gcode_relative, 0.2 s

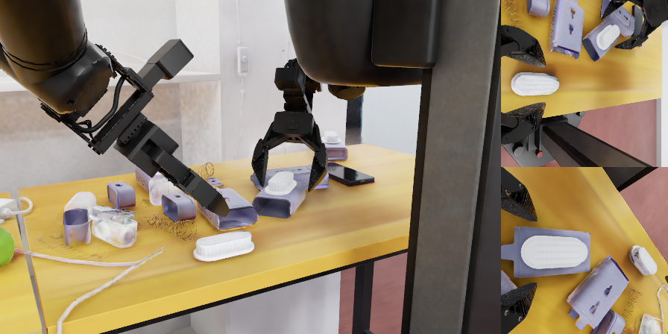R 237 -2 22, -35 39 -85, 74 68 1, 92. L 77 220 81, 0 -71 -71, -100 0 0, 57. Camera -528 491 309, 85 -46 -25, -48 -88 0

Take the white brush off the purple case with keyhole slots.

T1 G91 G1 X-0.3 Y0.8 Z-2.8 A0.1 B0.2 C-0.1 S53.3
T2 G91 G1 X0.4 Y-0.3 Z0.4 A0.0 B0.0 C0.0 S56.9
